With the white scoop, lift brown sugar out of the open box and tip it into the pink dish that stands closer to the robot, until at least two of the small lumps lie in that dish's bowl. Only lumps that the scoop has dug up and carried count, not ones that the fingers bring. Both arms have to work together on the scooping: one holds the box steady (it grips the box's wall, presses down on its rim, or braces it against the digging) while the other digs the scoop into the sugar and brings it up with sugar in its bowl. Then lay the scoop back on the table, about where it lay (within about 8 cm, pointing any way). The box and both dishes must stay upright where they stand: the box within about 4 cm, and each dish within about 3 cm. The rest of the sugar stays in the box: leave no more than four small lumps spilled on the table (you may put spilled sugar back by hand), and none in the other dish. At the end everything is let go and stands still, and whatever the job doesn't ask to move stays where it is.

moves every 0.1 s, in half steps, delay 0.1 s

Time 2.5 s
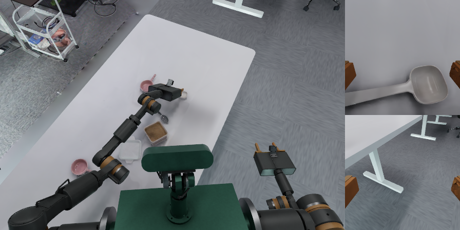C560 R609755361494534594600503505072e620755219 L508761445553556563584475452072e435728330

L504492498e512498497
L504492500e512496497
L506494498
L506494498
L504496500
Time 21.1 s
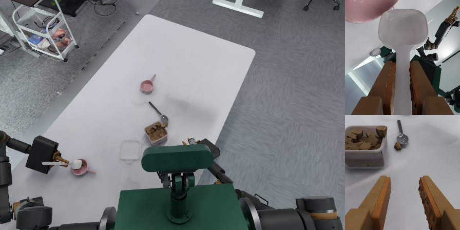C560 R517751362453548574585501553021e602769283 L388751334592525471538438569009e351743286

L538494533538506497492
L553492546552508495492
L566492556564510496492
L576492565570512497492
L585494574568512500492
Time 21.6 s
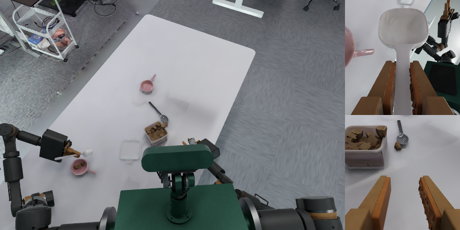C560 R517751362453548574585501553021e602769283 L403749348591536479540412525009e360746294

L593496580566512506492
L595498580561512510492
L595498578557512510492
L597500581555512510492e569504547
L595502580555510512492e569502543
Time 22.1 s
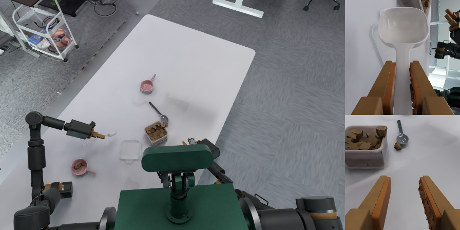C560 R517751362453548574585501553021e602769283 L428750371585552496548419468009e375748306

L595500578553510512492
L595502578551510511492
L597502579551508513492
L595504580549506513492
L595506578545506513492
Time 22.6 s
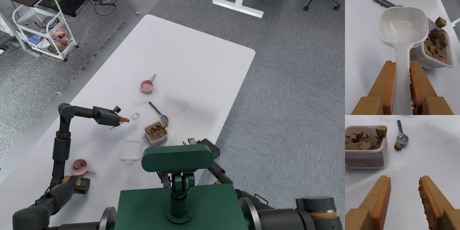C560 R517751362453548574585501553021e602769283 L454751394579559518552453429009e392748315

L597506577541504513492
L593508578537502512492
L595510578535500512492
L595516574529496512492e579486517
L593518576525494510492e585482518
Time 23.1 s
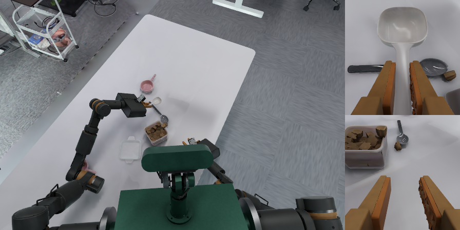C560 R517751362453548574585501553021e602769283 L479754416570559540556488418009e408745321

L595524574518492505492
L593532574510488503492
L588530570508488503492
L584536566506488502492
L555544542502492500492
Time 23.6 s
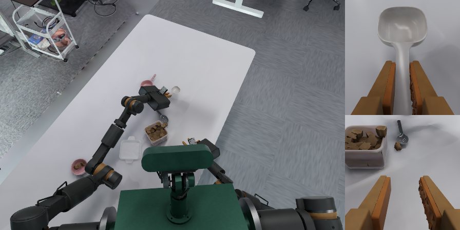C560 R517751362453548574585501553021e602769283 L503762437563555554565500424009e427737325

L529548518
L510540507
L502524502
L500512500500500502522
L500504500500500502522e508502495
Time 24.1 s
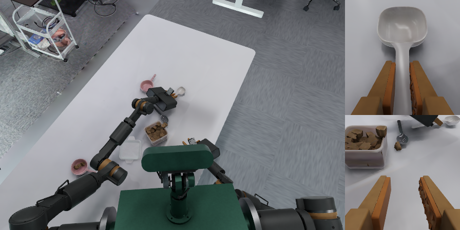C560 R517751362453548574585501553021e602769283 L506771440563555555566500425015e432732328

L502500500500500500515e508504495
hold
hold
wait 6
L500482500
L500462500
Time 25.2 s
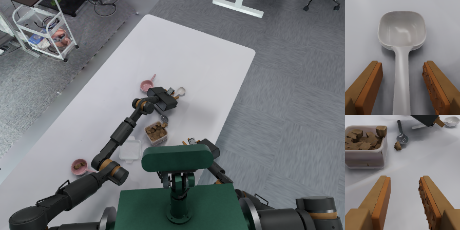C560 R517751362453548574585501553021e602769283 L506770439562556554566500425030e433732327

L494440494
L487426489
L489438489
L488456493
L494476496
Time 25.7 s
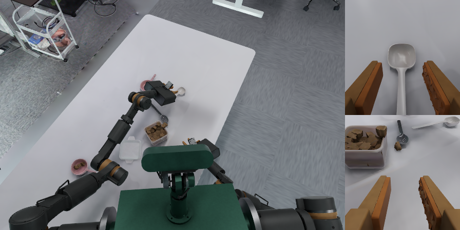C560 R517751362453548574585501553021e602769283 L504754437563556555566500425030e432733327

L498494500e506504494
hold
hold
hold
hold
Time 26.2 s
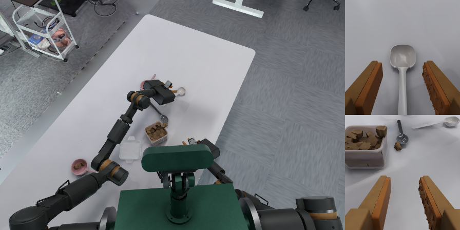C560 R517751362453548574585501553021e602769283 L504753437562555555566500425030e433733327

hold
hold
hold
hold
hold
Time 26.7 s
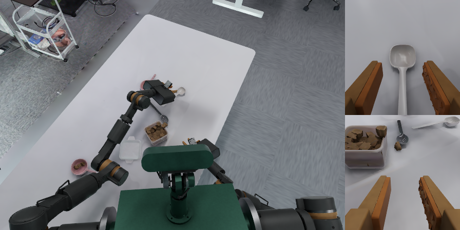C560 R517751362453548574585501553021e602769283 L504753437562555555566500425030e433733327

hold
hold
hold
hold
hold
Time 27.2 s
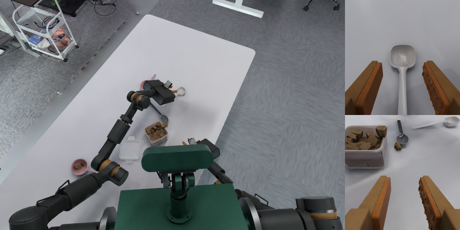C560 R517751362453548574585501553021e602769283 L504753437562555555566500425030e433733327

done
